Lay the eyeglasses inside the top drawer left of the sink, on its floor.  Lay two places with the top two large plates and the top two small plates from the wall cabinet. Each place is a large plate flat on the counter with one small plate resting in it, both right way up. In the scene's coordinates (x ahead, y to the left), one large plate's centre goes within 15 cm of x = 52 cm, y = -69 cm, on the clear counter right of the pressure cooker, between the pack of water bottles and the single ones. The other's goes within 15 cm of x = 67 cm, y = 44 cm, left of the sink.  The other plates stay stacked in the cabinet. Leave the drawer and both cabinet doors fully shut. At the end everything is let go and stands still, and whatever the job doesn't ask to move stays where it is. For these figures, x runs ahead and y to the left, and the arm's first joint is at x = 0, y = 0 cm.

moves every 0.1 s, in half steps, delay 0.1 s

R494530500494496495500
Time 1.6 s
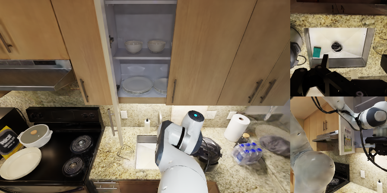C535 R548683375493598520400493499087e505594254

R487558502488494492500
R489560503488492489500
R488574508487492488500
R488580508487490485500
R485590508484490482500
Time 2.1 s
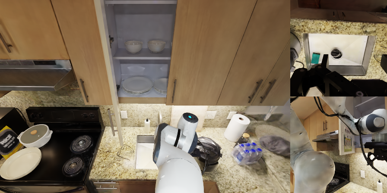C535 R545694374496599512400497495087e506592260

R488570508489492485500
R486572506489492485500
R485576505489492485500
R482586502486490482500
R483570504491492486500
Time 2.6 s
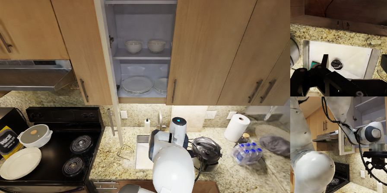C535 R542709374504600503401504488087e506590270

R482574502491492486500
R482576502492490485500
R477586501491488483500
R480570501494492486500
R475572501494490486500
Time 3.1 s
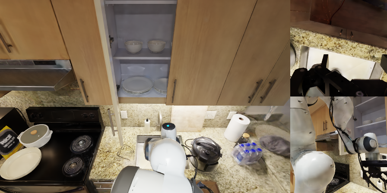C535 R539722373511599497402510481087e507589280

R473574500494488486500
R469584499494486483500
R473568500495490487500
R467570497497488489500
R463572499498486487500
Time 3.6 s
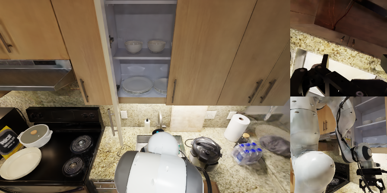C535 R534735372520598493406517472087e507590293

R456578495499484486500
R462564497500488489500
R452564496501488490500
R446562500502484489500
R436566499504482487500
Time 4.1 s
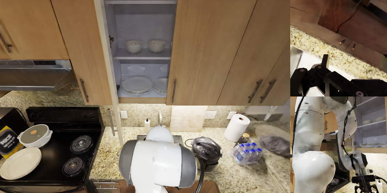C535 R528748370528596493411524462087e508592305

R448554501504486490500
R439550504505484491490
R433546511507482490490
R421546512509480487493
R434536513508484491500
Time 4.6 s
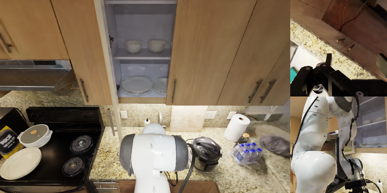C535 R517757368536593499418531451077e506596315

R430532514509484490494
R427524517509482487494
R419522518512480484495
R433516517509484487500
R429512519512484487494
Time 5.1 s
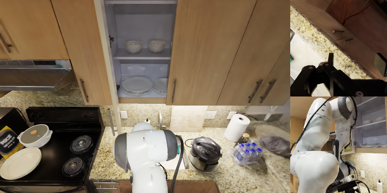C535 R502763368541591507427537443071e499599321

R427508520514482488494
R417506522515480487495
R431504519512484490500
R427502520514484491495
R423502522515482489495
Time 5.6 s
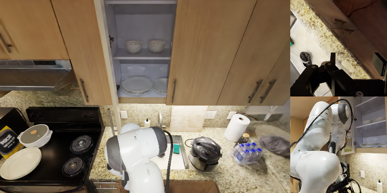C535 R488765369544588517436544437065e492601324

R415500525518480489500
R429500522514484491500
R424500520515484492495
R422498523515484492495
R412498525517482494500
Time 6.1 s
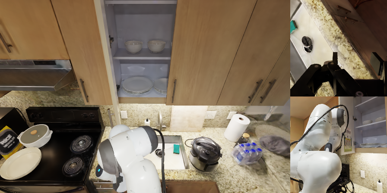C535 R473765371545584529447552433055e484604324

R427498520514486494500
R423500522514484494495
R419500523515482495495
R409500525517480494500
R424500520515484495500
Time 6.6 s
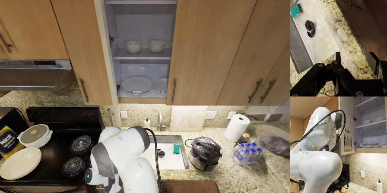C535 R458764374544581540457558431050e478606325

R422502520514484497495
R416504521515482498495
R408504524517480496500
R426504519514484497500
R421508518514484499494
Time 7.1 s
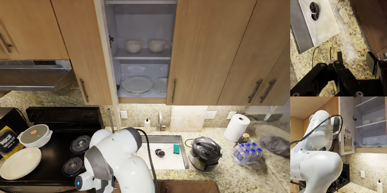C535 R443765376540577550467563430045e471610326

R414512519514482499494
R405516521516478501500
R423514519513484501500
R421522515511482502494
R419530515510480504494
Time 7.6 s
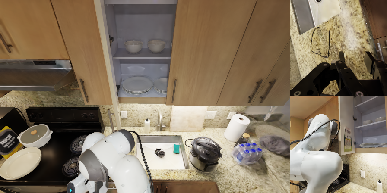C535 R430767377534574558474566430038e465615327

R409536517512478505500
R427530515510482504500
R430540512509482505494
R430550512507480507494
R424560512507478510495
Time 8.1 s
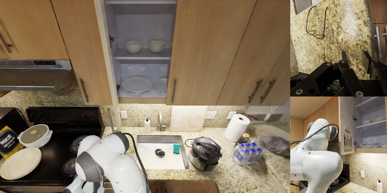C535 R417773378524573564483568429028e459621329

R440552510506482508500
R444562508503482508500
R444572508502482510500
R439582507499478513500
R451568506500484511500
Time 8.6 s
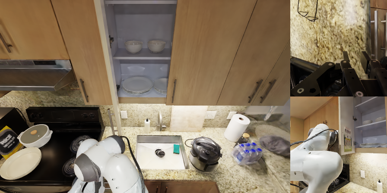C535 R408783378512573567489569428026e454631332

R456574506498484511500
R456578506498482511500
R454588506498480514500
R462572506498486511500
R466578504498486511500
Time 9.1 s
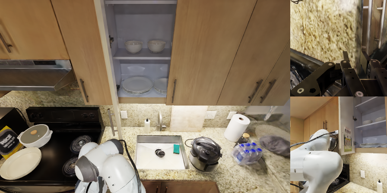C535 R401798378500574567495567426026e450643336

R466584504496486513500
R465592506495482514500
R472576507496486513500
R478582509498488511500
R479580511498490511500
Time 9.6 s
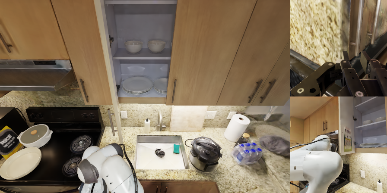C535 R398811378490575565498565424026e448654339

R479580511498490511500
R484574512496490510500
R485556511495494509500
R488546513496496507500
R489536515499496507500
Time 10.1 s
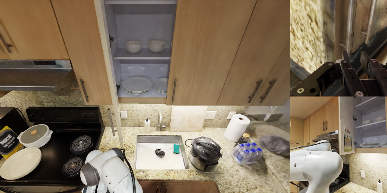C535 R396823379484575564500564424026e448666341

R489532515499496507500
R492528512499496507500
R493526510497498506500
R493524510497498506500
R495524512497498506500
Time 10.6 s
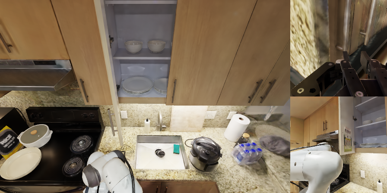C535 R396828380481575564500565424026e448671341

R495522512497498506500
R495518509
R495512506
R495506506
R493504505
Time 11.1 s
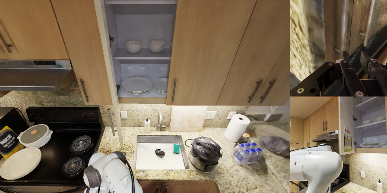C535 R396831381480575563500565424026e449674342

R494502503
R496502504
R497502503
hold
hold
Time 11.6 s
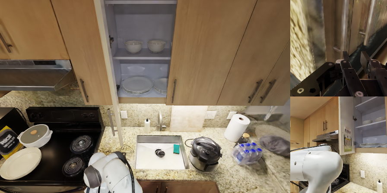C535 R395831382479575563499564423026e449675342

hold
R502500507508500500500
R505500513518498501500
R508502521527498500500
R508504524533498500500
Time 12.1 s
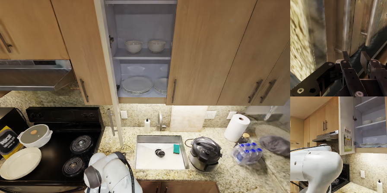C535 R396832384478572566499567426026e448676341

R508506521535498500500
R505506524537498501500
R505510524537500501500
R504512525535500500500
R502508518525500499500
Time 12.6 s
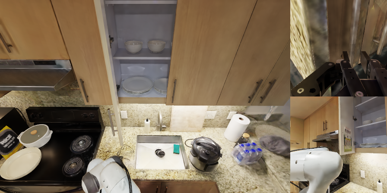C535 R398834388478558579499581441026e446682338

R499504513517500499500
R496504516511500500500
R495504520508502500500
R494508524508502500500
R495512523506500500500
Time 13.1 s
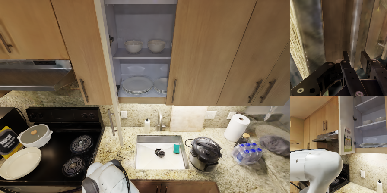C535 R398836390477554581499583445026e445687336

R496510516
R498508509e494514489
R499504504e492508488
hold
hold
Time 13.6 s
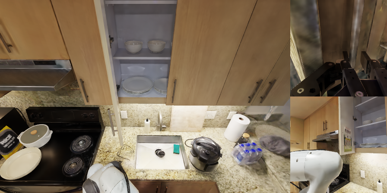C535 R397838392477553582499584446026e445690335

R500496503
R500496503503502497474
R501496501501502499474
R501498501501502499477
R503500497500502497486
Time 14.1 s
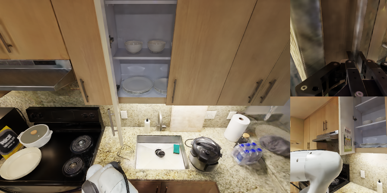C535 R397837393477552582499585447013e445690334

R503500497500502497487
R503500497500502497487
R503500497
R503500497
R503500497
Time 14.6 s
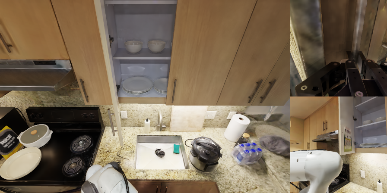C535 R397837393478552583499585447013e444690334

R503500497
R504502487
R503502479
R503502473491504495490
R504502469484508494490
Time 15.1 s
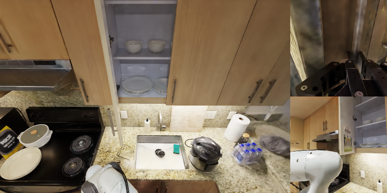C535 R397837392479552583499585447013e444690334

R504504466476510491490
R504504466470512491490
R505504459460514488490
R505504453453518486490
R505504453453516486490
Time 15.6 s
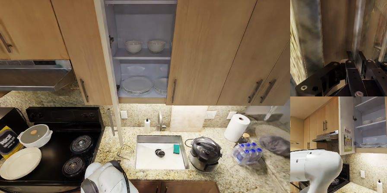C535 R397838389489562577499578437013e445687335

R505506456457512488490
R505506462463508490490
R506506464464508492490e521484525
R507506463470508489490e515488516
R507506463472510486490
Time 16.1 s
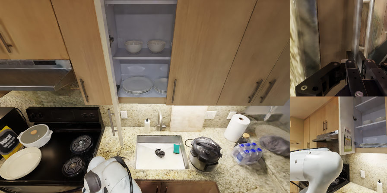C535 R397838384502580560499560420013e448683340

R507506460475512483490
R507506460477512481490
R508506461481512480490
R508506461485514478490
R508506464488514475490
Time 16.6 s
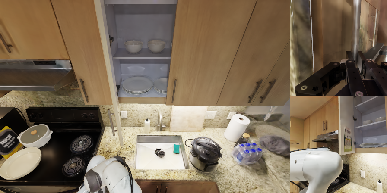C535 R397838380514585551499551414013e448682340

R510506466492516473490
R508506453492514476490e483520477
R509506440493512480490e478514471
R508506420495508485490
R509506405495506487490
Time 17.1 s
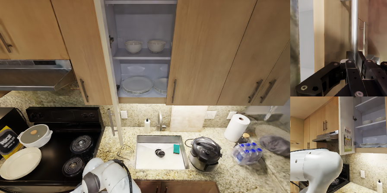C535 R398838372529585544498547412013e445684337

R508506393495504490490
R508506385495504493490
R507508379491504498490
R508508382489504500490
R507508406487502502490e484484482
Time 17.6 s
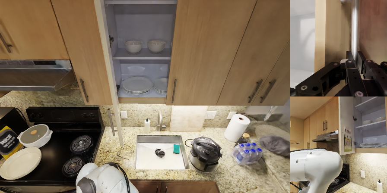C535 R397838356535583543500545411013e441684331

R506508416487502502490e487484485
R507508428489502503490
R507508436490502505490
R508506450492502506490
R508506453492502506490
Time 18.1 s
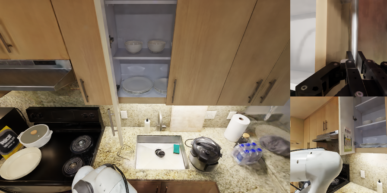C535 R397838344536585538500541409013e438682329

R508506456492502506490
R508506456492502503490
R508506456492502503490e494490492
R507506454492502503490e493490490
R507506454493502505490
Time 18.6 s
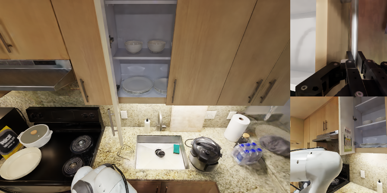C535 R397838340535586536500538408013e438681328

R508506459493500505490
R508506467494500503490
R509506476
R508506480
R508506483
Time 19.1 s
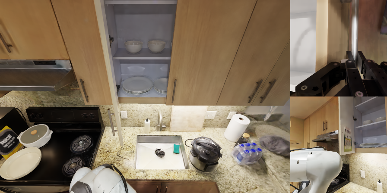C535 R397838337535587535500537407013e437680327

R508506483
R508506483
R508506483
R508506483
R508506483
R508506483
R508506483
R508506483
R508506483
R508506483
R502502491499502501490
R500500500500500500490
R500500500500500500514
R500500500500500500509
R500500500500500500509
hold
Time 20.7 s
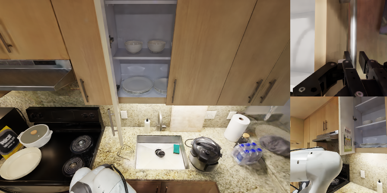C535 R397838336536587534500536407022e437680327

R500498508
R500498508
R499498507
R497498506
R499498504
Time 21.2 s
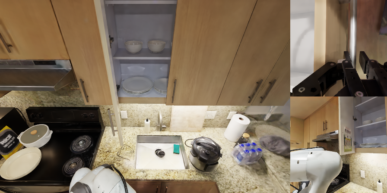C535 R397838336536587534500536407022e437680327

R497498503
R499498504
R499498504
R497494503
R499490501
R500472494494500500500
R499454486486500501500
R509424484492490500500
R522402479499480499500
R537378496506470497500
R544362514511464497500e510346493
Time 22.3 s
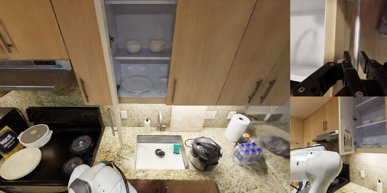C535 R396830336533588535505535406022e437672328

R550358546511464494500e521346498
R553360573511466494500
R551370593508470491500
R548382598504474490500
R545394601497480489505
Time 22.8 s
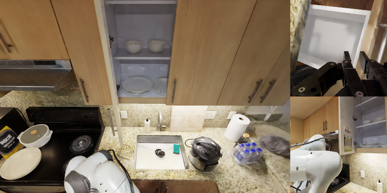C535 R401806351528583548526541413022e441649328

R541402603494482489505
R537408605492486488500
R536410603491488486500
R534412599488492486500
R531414596488494486500
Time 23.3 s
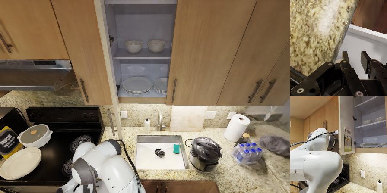C535 R406790372530582549536537415027e450637333

R525426580487496488500
R517436567488498489500
R510462536491498492500
R506482511494500495500
R505496491496500496500
